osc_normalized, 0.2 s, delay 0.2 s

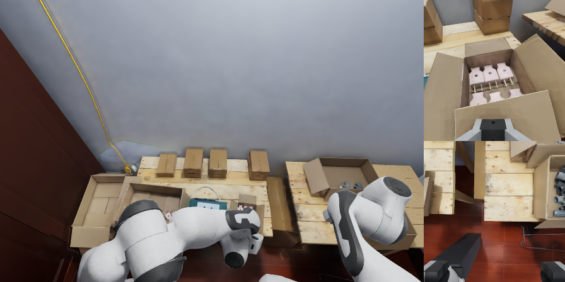R 259 -535 331, 0 2 -100, 3 -100 -2, 78. L 299 -179 76, 65 -20 -73, -31 -95 -1, 0. Camera -41 -50 1140, 63 3 -77, 5 -100 0

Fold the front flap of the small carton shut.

[0.000, 0.000, 0.000, 0.000, 0.000, 0.000, -1.00, 0.000, 0.000, 0.000, 0.000, 0.001, -0.004, 1.00]
